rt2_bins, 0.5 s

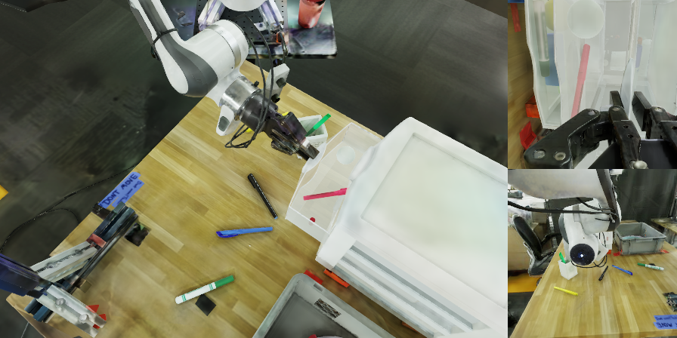R 658 157 208, 61 78 -17, 10 13 99, 13. Camera 1053 33 906, -46 1 -89, 0 100 1

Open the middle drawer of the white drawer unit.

0 114 108 128 127 128 128 255
